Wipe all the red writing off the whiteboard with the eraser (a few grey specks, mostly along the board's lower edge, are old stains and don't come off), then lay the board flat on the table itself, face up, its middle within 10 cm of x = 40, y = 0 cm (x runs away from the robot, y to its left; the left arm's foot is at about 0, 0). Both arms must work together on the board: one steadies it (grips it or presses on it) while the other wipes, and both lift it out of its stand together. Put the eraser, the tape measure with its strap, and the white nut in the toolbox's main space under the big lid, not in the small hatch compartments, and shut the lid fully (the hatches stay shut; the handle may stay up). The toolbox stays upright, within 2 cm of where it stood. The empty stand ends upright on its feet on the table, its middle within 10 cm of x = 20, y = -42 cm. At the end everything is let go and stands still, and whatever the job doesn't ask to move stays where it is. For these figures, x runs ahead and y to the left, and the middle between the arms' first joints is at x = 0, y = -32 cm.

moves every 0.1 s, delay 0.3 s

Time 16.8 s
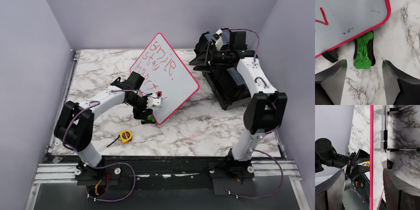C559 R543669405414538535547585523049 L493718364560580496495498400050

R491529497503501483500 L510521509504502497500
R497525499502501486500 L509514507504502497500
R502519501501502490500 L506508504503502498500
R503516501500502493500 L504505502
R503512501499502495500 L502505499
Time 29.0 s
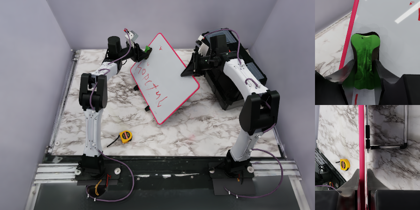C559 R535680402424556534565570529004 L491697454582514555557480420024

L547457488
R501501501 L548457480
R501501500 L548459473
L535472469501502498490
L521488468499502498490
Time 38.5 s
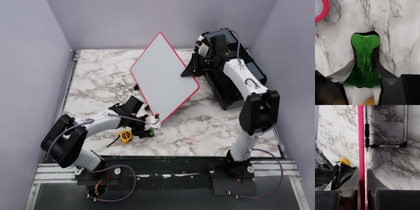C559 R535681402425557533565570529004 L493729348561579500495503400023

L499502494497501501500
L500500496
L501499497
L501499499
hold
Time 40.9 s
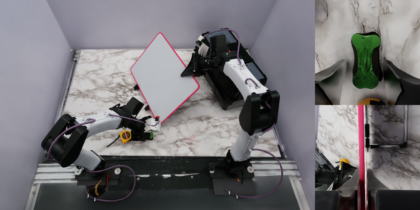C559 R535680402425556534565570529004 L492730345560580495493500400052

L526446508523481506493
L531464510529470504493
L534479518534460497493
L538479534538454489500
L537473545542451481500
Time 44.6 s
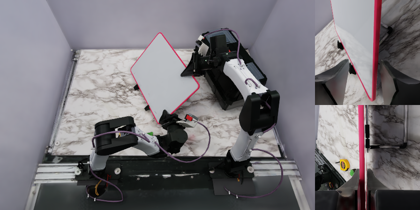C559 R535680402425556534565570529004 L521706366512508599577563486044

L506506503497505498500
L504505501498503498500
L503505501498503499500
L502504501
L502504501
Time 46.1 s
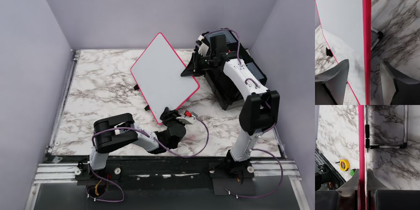C559 R535680402425556534565570529004 L523708369519511598577560478031

L502501500500501499483
L502501500500501499483
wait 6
R499494499500500499497 L501495499500501498504
R497487498501500498497 L501490499501501497500
R497481498501500497497 L501484500501501496500
R497475498502500496497 L502479500501501496500
R499471499502500497497 L502474501501501497500
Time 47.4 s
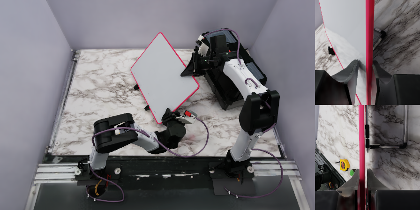C559 R535680402425557534565570529004 L522707369517510598577561480017

R500469500503500498497 L503471502
R497465499503499499497 L499466500
R493460497503498500497 L494461498500499503500
R482463491503498502497 L483463491500498504500
R473467485504497503497 L473468486500498505500
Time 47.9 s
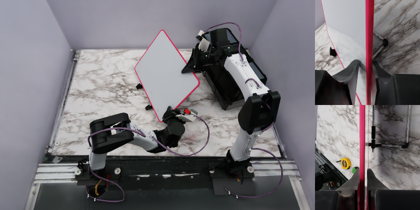C559 R536673402429561535570567527004 L524701369520508598581555479017

R473478484503497503497 L472478485500498506500
R475481484504497503497 L475482486500498504500
R484482487505497502497 L484484491501498504500
R489482490506497502497 L489486494501498503500
R492483491507497502497 L493487496502498502500
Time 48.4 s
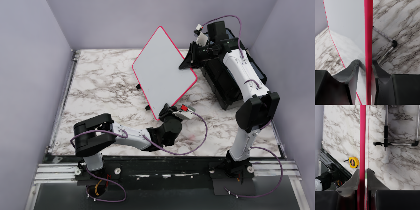C559 R530666400428561533569568525004 L518693366520510598580556478016

R493482491507497502497 L493487496502498501500
R493482491507497502497 L493486496502498501500
R493482491507497502497 L494487496502498501500
R494483492507497502497 L495488497
R495488495506497501497 L496491499
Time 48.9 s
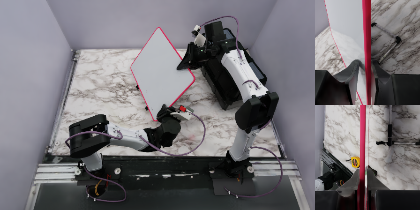C559 R529666399428561533569568524004 L517693366520511597579557478016

R496494499504497501497 L497495501
R497499501502498501497 L499499502
R498502502
R499502502
R499502502
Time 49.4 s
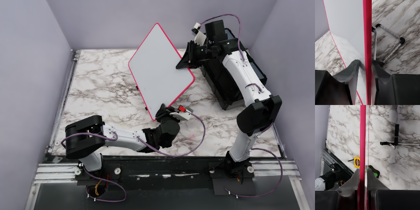C559 R528661397427559535568568527004 L516689365518509598579558480016

R499502502
R499502502
R499502502
R499502502
R500502502
R500502502
R500502502 L502500500
R500502502 L502500500
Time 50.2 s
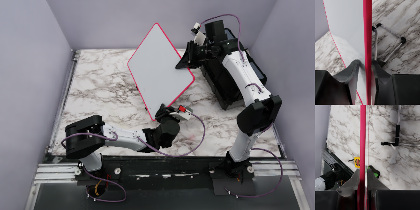C559 R527661397426558535567568529004 L515689365518509598579559481016

R500502502 L502500500
R500502502 L502500500
R500502502 L502500500
R500502502 L502500500
R500502502 L502500500
R501502502 L502500500500501499530
R501502502 L502500500500501499530
R501502502 L500500500500499499524
R501503500495504500497 L496500500
R501502499493505501497 L495500501500496501500
R501501498494505501497 L495500501500497501500
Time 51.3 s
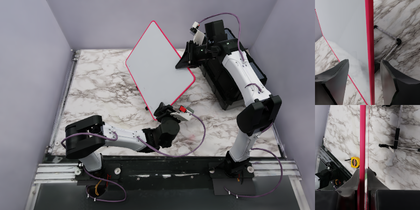C559 R527661397425557535566565536004 L517689364522509597578558477045

R501500498494505501497 L495500501500497501500
R501500498495504500497 L495502500500497501500
R502500498496503500497 L495502500
R502501499498502499497 L497502500
R502500500 L498502500
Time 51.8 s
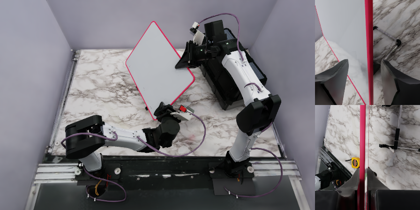C559 R527661398425557535566567533004 L517689365521509597579557478045

L499502500
hold
hold
R500498501
R500498501
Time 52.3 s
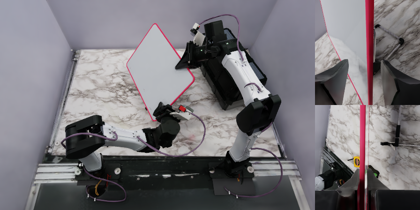C559 R527662397426559534567568529004 L516689365519509598579558480045

R500497501
R500497500
R500497500
R500497500
R500497500 L500497487502498501500
R500497500 L499494475504496502500
R500497500 L493483472503496503500
R500497500 L488474475502497503500
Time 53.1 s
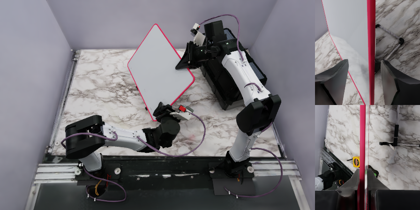C559 R527662397427559534568567529004 L516689365518509598579558480045

R500497500 L468467509494501501500
R500497500 L453461537486504498500
R500497500 L434469542476507494500
R499498500 L426484531468511492500
R486502501501501502497 L425510501463513492500
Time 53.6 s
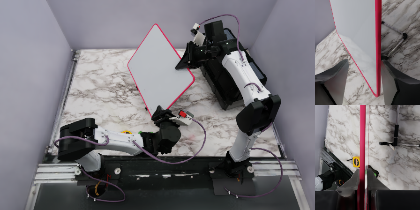C559 R527662397427559534568567529004 L509681362516510598579559481045

R473506502500502503497 L426528481459511491500
R452512502500505506497 L427539467459504487500
R437519500498507508497 L427540461460497484500
R430526498496510510497 L427539462466487480500
R430523499496512512497 L427536465472479479500
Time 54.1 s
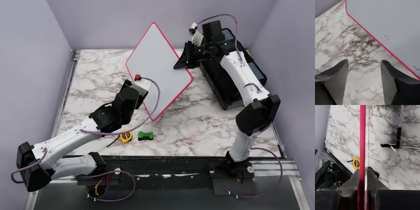C559 R521661397425557535566568532004 L473674372517538591588535468045

R431520504498514514497 L428533474480473480500
R432519509499516515497 L428533482486469483500
R431522512499516515497 L428535487492468487500
R430526511498516515497 L427535490495468491500
R431529509498516515497 L426531486498469494500
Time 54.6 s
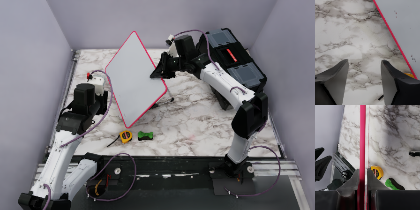C559 R494670390421551535560575526004 L435683362494560580600508502045

R433529507498516515497 L424523485502469497500
R438528505499516515497 L426521477504471500500
R443525504500516516497 L428521470504472502500
R458525507501515515497 L441526468504480503500
R471525509502514514497 L451530469504487504500
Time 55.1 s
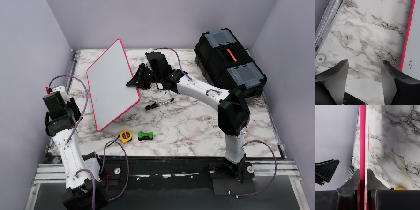C559 R468682386419544539554582517004 L403695352460568562584501554045

R486523514502512511497 L467531478504497504500
R495520517503512509497 L477530486503504505500
R499517518504510508497 L486520497503509506500
R500516516504509507497 L490513503503510506500
R500514514503508506497 L494505507503509506500
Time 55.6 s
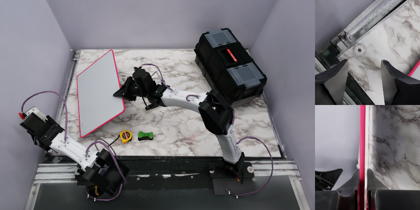C559 R456695382419540543549586512004 L384709335445569547564499577045

R501513512502508506497 L496501509503508505500
R502510511502508505497 L498500508502507504500
R503508511501507504497 L499500507502506503500
R503506511501507503497 L500501506502506503500
R503506510501507503497 L500501506502506502500
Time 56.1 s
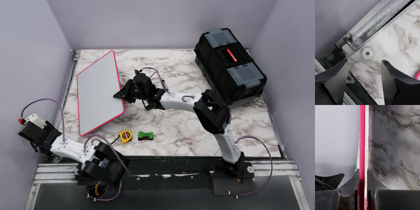C559 R455699384418536545546588513004 L382712334444567550567500575045

R503505510501507503497 L500502505501505502500
R503506510501507503497 L500501504501503501500
R503505510501507503497 L500500502
R503503508501506502497
R502500506501504502497
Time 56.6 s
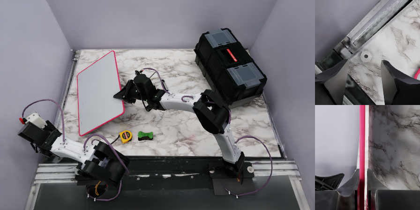C559 R455699384418535546545588513004 L382712336445565553570500572045

R501499504
R500498501
R499498500
R500497499
R500497499
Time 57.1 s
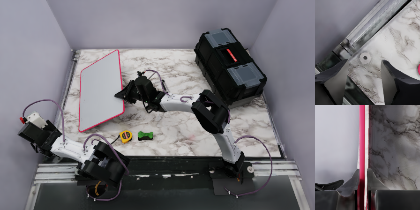C559 R456701386421533551544589511004 L382712336446564554571500571045

R500497499
R499497499
R500497499
R500497500
R500497500
R500497500
R503507501501501496525 L500512500
R506516502501501492525 L500523500
R510528503500502486540 L499536500
R515545501498503479527 L497540501
R518554502498504473530 L493532503501500504500
R521562501498504468515 L490523504502500506500
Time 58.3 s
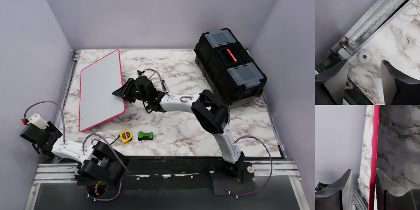C559 R455699387420530552542590514033 L384719335448567553571499571045

R522566500498504465509 L488510505503500508500
R521567498498503463500 L487503506503500509500
R522566496498502462500 L489497505502500508500
R522566494498501462500 L492497504502500505500
R526563491497501463500 L494497502501500504500
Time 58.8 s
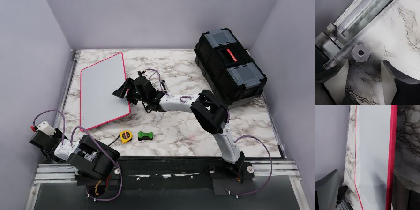C559 R458707390428541557558580516064 L384731335449568553570498571045

R529560489497501465500 L496498501
R533552485496501471500 L497498501
R534543482495500476500 L498499501
R536537480495500480500 L498499501
R539535477494500482500
